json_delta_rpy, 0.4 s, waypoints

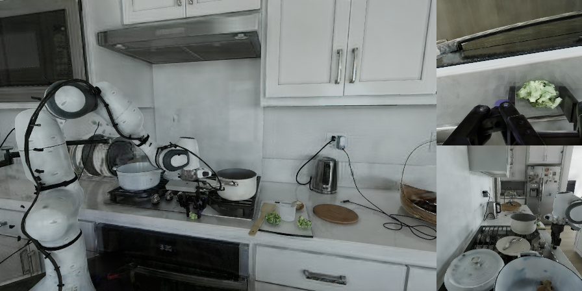R 470 29 11, 3 -5 -100, -54 84 -6, 49. Camera 52 -815 476, 54 83 -16, 84 -55 -1

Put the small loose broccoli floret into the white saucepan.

{"arm": {"position": {"x": -3.1, "y": 4.8, "z": 2.0}, "rotation": {"roll": 0.0, "pitch": 0.0, "yaw": -0.4}, "grip": 0.57}}
